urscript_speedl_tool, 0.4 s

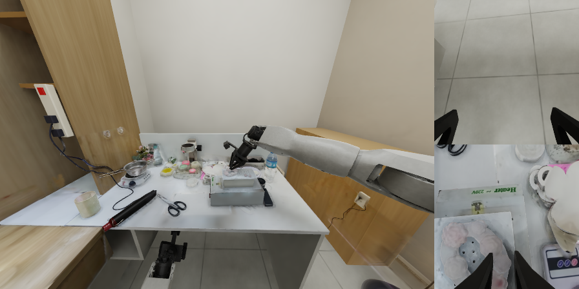R 74 326 564, -53 84 5, 8 0 100, 20. L -236 760 453, -8 63 77, 99 14 -2, 89. Base. Camera 494, 0 34 94, 100 1 0

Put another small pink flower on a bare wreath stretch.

speedl(in_tool([0.028, -0.007, -0.053, 0.04, 0.00, -0.01]), a=5) # right
rq_move(174) # right
speedl(in_tool([0.000, 0.000, 0.000, 0.00, 0.00, 0.00]), a=5) # left
rq_move(2) # left
set_base([0.000, 0.000, 0.000])
